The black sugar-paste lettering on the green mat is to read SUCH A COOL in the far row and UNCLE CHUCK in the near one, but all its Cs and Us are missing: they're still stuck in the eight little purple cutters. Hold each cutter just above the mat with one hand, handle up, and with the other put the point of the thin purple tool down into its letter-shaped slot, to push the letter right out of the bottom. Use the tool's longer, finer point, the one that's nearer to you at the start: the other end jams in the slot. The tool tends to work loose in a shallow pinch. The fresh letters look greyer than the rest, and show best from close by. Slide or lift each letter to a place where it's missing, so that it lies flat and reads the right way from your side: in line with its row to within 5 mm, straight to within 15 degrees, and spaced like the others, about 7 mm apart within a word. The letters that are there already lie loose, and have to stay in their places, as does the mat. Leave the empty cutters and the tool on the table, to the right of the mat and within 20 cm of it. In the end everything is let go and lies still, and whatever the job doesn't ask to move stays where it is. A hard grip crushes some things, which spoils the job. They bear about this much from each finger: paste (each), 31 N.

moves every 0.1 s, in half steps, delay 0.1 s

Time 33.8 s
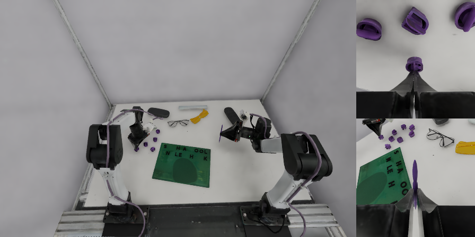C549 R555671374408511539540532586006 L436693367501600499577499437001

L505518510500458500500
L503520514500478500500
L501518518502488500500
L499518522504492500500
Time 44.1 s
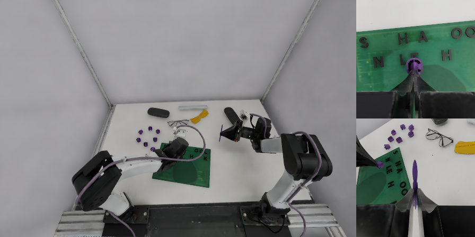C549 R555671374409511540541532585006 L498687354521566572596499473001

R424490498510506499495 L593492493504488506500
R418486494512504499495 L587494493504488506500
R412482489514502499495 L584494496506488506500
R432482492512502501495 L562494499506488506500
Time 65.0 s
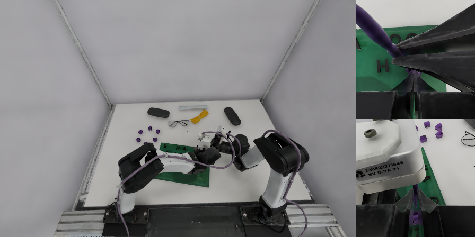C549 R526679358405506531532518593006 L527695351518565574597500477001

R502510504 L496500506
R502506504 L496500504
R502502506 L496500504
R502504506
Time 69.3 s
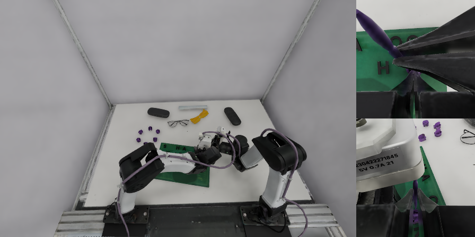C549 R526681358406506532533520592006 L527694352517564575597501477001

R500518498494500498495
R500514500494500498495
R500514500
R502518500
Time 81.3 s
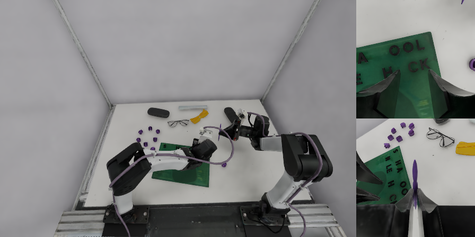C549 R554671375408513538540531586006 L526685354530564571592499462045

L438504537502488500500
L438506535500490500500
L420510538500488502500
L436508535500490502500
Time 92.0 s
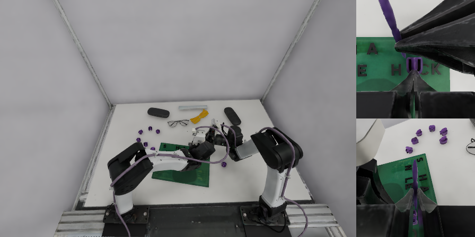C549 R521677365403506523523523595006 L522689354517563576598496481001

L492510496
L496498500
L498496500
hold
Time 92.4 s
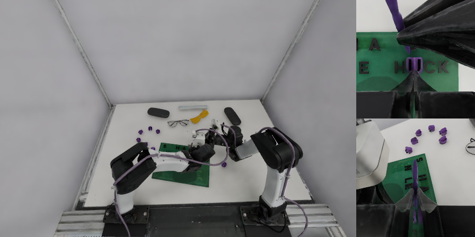C549 R521677365403506523524523594006 L520692354514564576598500482001

hold
L502496500
L504494500
L504494502
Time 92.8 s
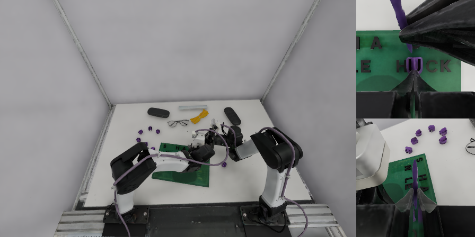C549 R521677365403506523524523594006 L519693353513564575598501482001

L506492502
L506492502
L506492502
L506492502
L506492502
L506494502
L506494502
L506494502
L504496500
L502496500
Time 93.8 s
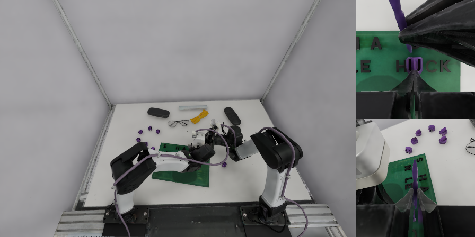C549 R521677365403506523524523594006 L520692354513564575598501482001

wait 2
R497506490502500500495 L500504500
R497510484504500500495 L500508498
R497508484 L500508498
R497504488508502502495 L500512498
R496498494510504503495 L500516498
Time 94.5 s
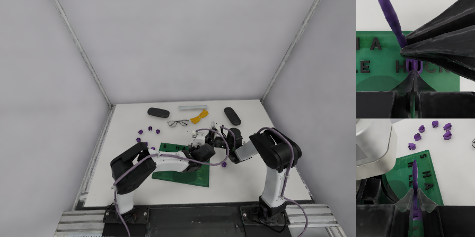C549 R520679362403507522523524594006 L520692354514564576598500482001

R496498492512504505495 L500518498
R496498494510502503495 L500520498
R500502500508502502495 L498520496
R500504504504502502495 L496522496
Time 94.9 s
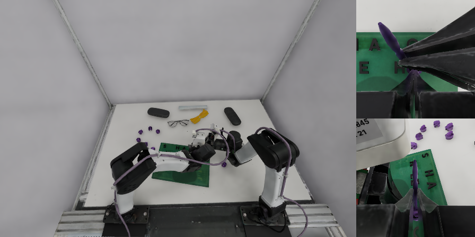C549 R519681360403506522523522595006 L521692354514564576598499482001

R500502506 L496522496
R502502504 L496522496
R502498504 L496520496
R500496504 L496518496
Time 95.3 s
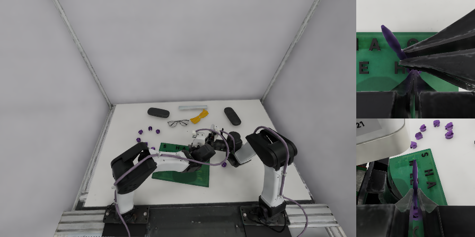C549 R519682360403506522523522595006 L520692354514563576598500482001

R500494504 L496516496
R500494504 L496512494
R500494504 L496508494
R500496504 L496504496
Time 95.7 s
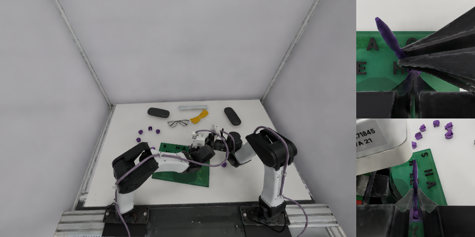C549 R519682360403505523523522595006 L521694354514563576598499482001

R500496504 L496502498
L494502498
L494502498
L494502498
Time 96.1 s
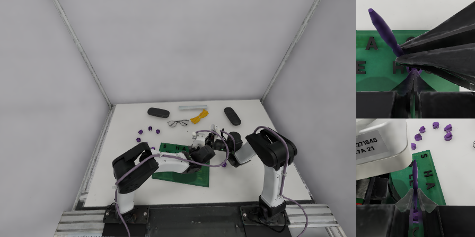C549 R519681360403505523523521595006 L521694353515563576598499482001

L496502500
L496500500
L496500500
L496500500
hold
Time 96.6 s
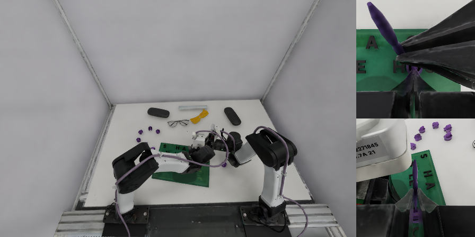C549 R519681360403505523524521595006 L520694353514564576598500482001

hold
hold
hold
hold
L500496502
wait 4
R500506500498500498495
R500512500
R500518498494500498495
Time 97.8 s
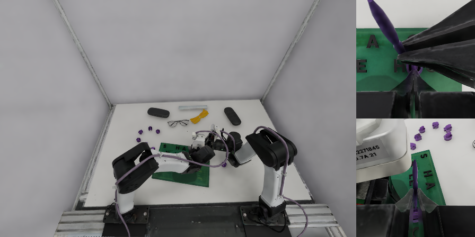C549 R519681360403505523524521595006 L520695353514564575598500482001

R500522498494500498495
R500524500
R500522500
R500514500
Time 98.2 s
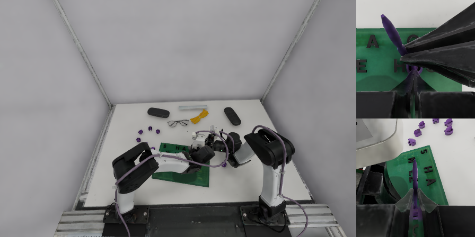C549 R520684360403507523524524594006 L520695353514564575598500482001

R500512502
R500516502 L502496502
R500516502 L502496502
R502520500498500498495 L504496504
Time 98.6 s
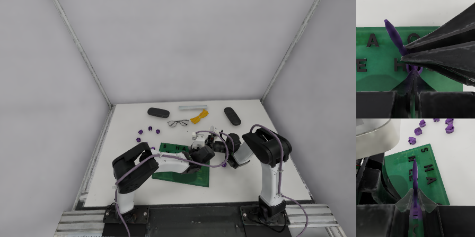C549 R519686359403506522523524594006 L520695353514565575598501481001

R504524498496502496495 L506494506
R504526498494502494495 L506492506
R506532496492502494495 L508492504
R506538494490502491495 L508492504
R506540492488502491495 L508492504
R509546490486502491495 L508488508504500496500
R509550488485502489495 L507484510504500494500
R511554489483502489495 L507482510506500494500
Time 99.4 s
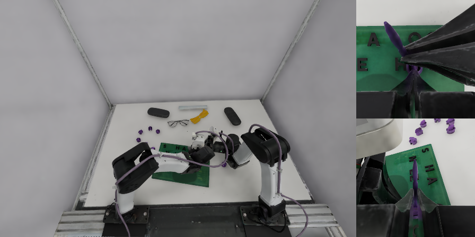C549 R519686359403505522523524595006 L519695352513565575598501481001

R511558487479502487495 L510482509506500494500
R513562485477502487495 L510482509506500494500
R513564485477502487495 L510482509506500494500
R513564485477502487495 L510482509506500494500
R513564485477502487495 L510482509506500494500
R513566483477502485495 L510482509506500494500
R513568483475502485495 L507482510506498494500
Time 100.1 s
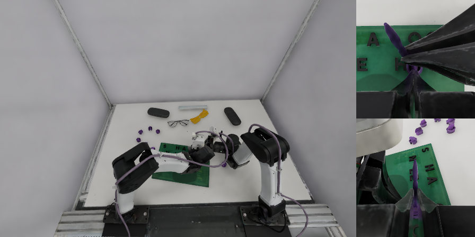C549 R519686359403506522523524595006 L519695352514565574598501481001

R513570483475502485495 L508482508506498494500
R515572481475502485495 L508484508504498494500
R515572481473502485495 L508484508504498494500
R515574479473502485495 L508484508504498494500
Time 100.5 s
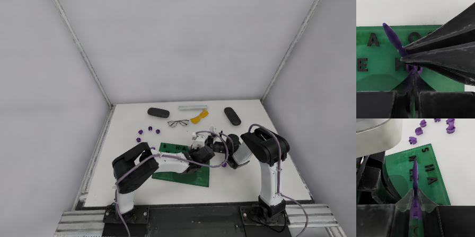C549 R519686359403506522523524595006 L519695352514565575598502481001

R515576479471502484495 L508484506504498494500
R515578477471502482495 L504500498
R515580477469502482495
R515582475469502482495
R515588473465502482495
R518592471463502480495
R518594471463502480495 L504502498
R500500500500500500495 L500500500
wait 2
R500506498
R500506498
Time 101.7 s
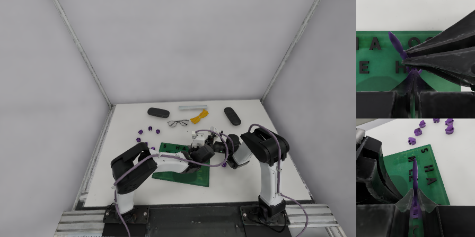C549 R519686359403505523523523595006 L520693354514563577598500482001

R500488498
R502470500
R502454504
R502444508 L500504496
R499440510 L498510496
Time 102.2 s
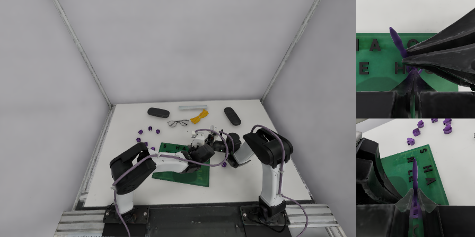C549 R520684360403507524525525593006 L521691354516561577598498482001

R498448508 L492522494496502508500
R499440522508496502495 L490510493493502510500
R500428536512496505495 L490496495493502512500
R498428532514494507495 L490496495493502512500
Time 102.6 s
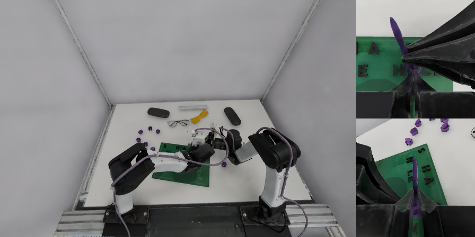C549 R520683362404511524527530592006 L521689355517560579598496483001

R499434524518496507495 L490502491493502512500
R499446512518496507495 L489514481491506512500
R498450508518498507495 L487518477489506511500
R497450510518498507495 L489518477489506511500
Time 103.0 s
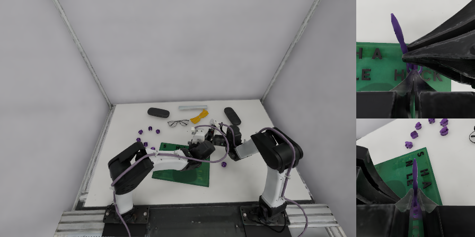C549 R520680364403511523525530592006 L521687357515558580599495485001

R497450510518498507495 L489518477489506511500
R497452510518498507495 L487520477491506512500
R497456510516498505495 L487522479491506512500
R497464510514500505495 L487528479491506514500
R497470510512500505495 L487534479491506514500
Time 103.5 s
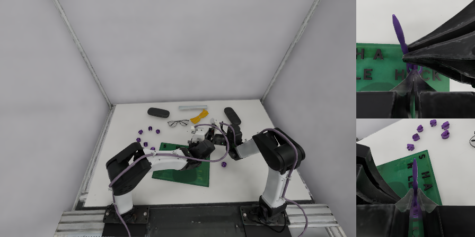C549 R520678364403510522524529593006 L521684357515558580599495485001

R499474510512502505495 L489536479489506513500
R497476510512502505495 L489538479489504513500
R499476510512502505495 L489538479491516514500
R498478508512500505495 L487540479491528514500
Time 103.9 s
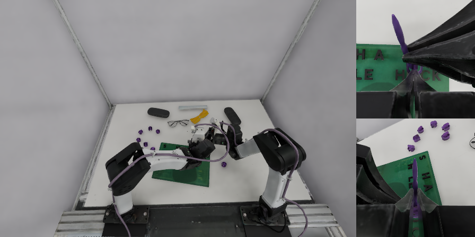C549 R520677364403509522523529593006 L521684358515558580599495484001

R498482508510500503495 L487542477489540513500
L489536481491546510500
R505550486480502493495 L498502504502532500500
R507584482467502488495 L503478520510518493500
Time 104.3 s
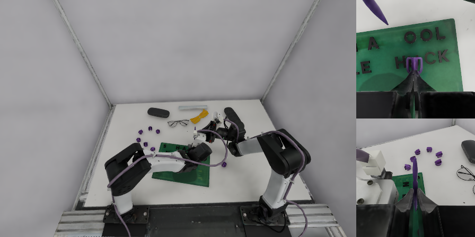C549 R519663368402498522521511597006 L520692351524568570594502466001

R507586482465502488495 L505472526513506489500
R507578484469500488495 L499480524513500491500
R505558488474500491495 L493486524510496495500
R502532492484500493495 L491488526510494495500
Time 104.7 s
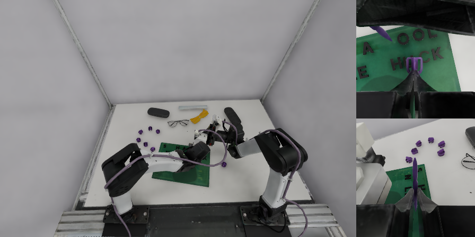C549 R520671366403503522522519596006 L521690351531567568591500459001

R502514494490500497495 L493486524510494495500
R500506498 L495486520510494495500
L497488514508496496500
L500490508506496498500
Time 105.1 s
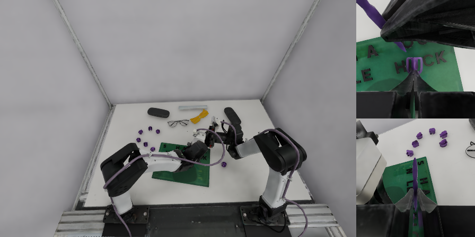C549 R520674365403506522523525594006 L520690353531564570592499460001

L500496506
hold
R500496500
hold
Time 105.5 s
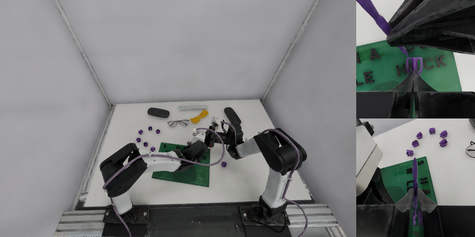C549 R520674365403506522523525594006 L520689354531562572592499461001

L500504498
L500504498
L500504498
L500504498
L500504498
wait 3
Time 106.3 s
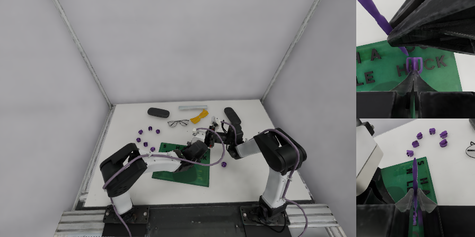C549 R520674365403506522523525594006 L520688354530562572592500462001

hold
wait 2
R503496514500498498495
R505492528498496498495
R532492532494500496495 L496490498498498502500
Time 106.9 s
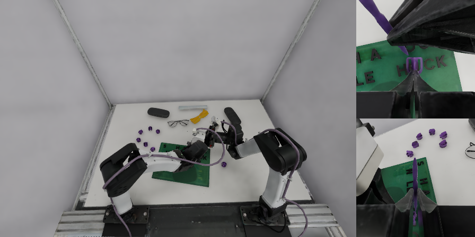C549 R520674366403506523523525594006 L520688354530562572592500462001

R556494531492504496495 L492476498496498504500
R579500518488506493495 L513472487
R588496509490508493495 L537464478500502498500
R574488498494504494495 L551460477502502494500
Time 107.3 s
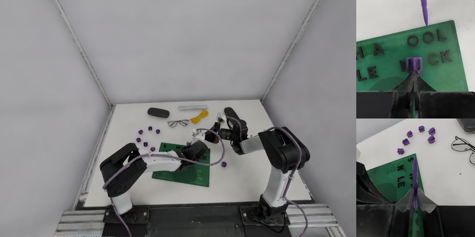C549 R530674372404509528529529591006 L519689353527566570592502462001

R573484492496504496495 L568470462502508494500
R575488492496504496495 L574482456500508498500
R573494492494506496495 L574492456500508500500
R566492494496506496495 L577500452500508502500
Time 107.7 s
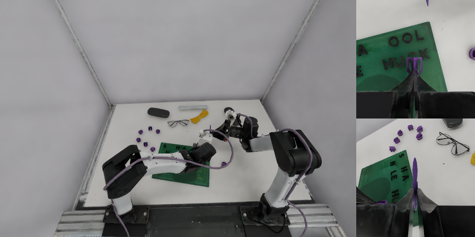C549 R543672375407511534536530588006 L528685348532564569590500457001

R554488493498504496495 L575502450500508502500
R543488490498502498495 L570498456500506502500
R525490489 L576492456500506500500
R509490486 L576492456500506498500
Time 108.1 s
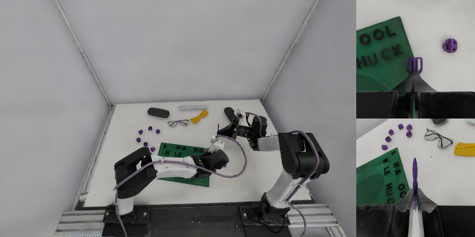C549 R553672376409513540542532585006 L539686340536566566588501452001

R497488486502494500495 L578492456502508498500
R495488486504492498495 L578496456502508496500
R495486488504494498495 L576500460502506494500
R495486488504494498495 L560500471502504494500
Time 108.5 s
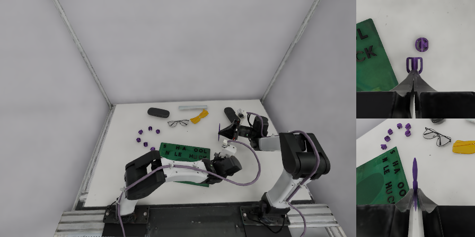C549 R554672376409514540542533585006 L551685334540565564585500447001

R495486490504494500495 L537514484
R496492494 L516524493
R496500496 L512528499
L510528499
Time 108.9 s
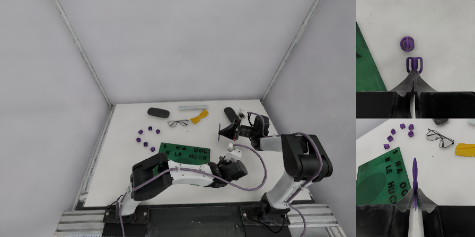C549 R553670375408513538540531586006 L555688331542565563584500445001

L506530498502498498500
L500532496
L498532496
L496534496502498502500
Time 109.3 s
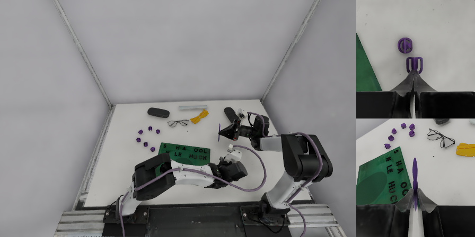C549 R553670375408513538540531586006 L556690331542565563584499445001

L496534496
L496532496
L496526496
L498520496
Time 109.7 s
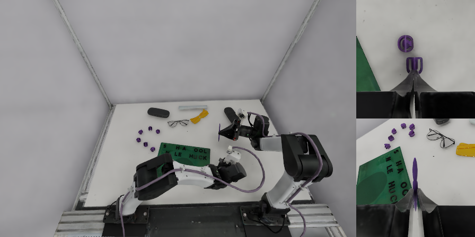C549 R553670375408513538540531586006 L555693331541565563584500445001

L500514496
L500514496
L500514496
L498516496
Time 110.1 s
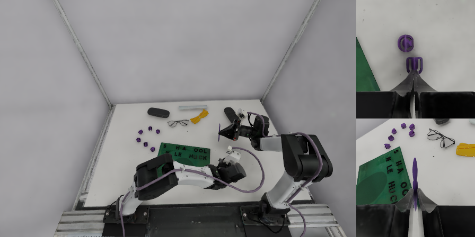C549 R553670375408513538540531586006 L556694331542565564584500445001

L498514496
L500510494
L502502496
L502498498
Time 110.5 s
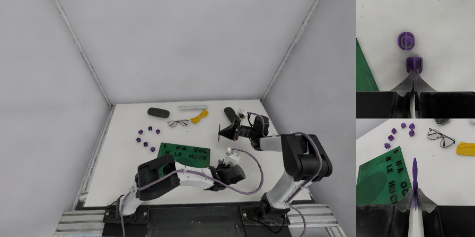C549 R553671375408513538540531586006 L555696331541565564584501446001

L502496502
hold
hold
hold
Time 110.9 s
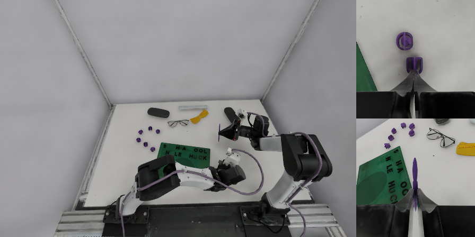C549 R553671375408513538540531586006 L555696330541565564584500446001

L500498502500500502532
L500498502500500502532
L500498502500500502527
hold
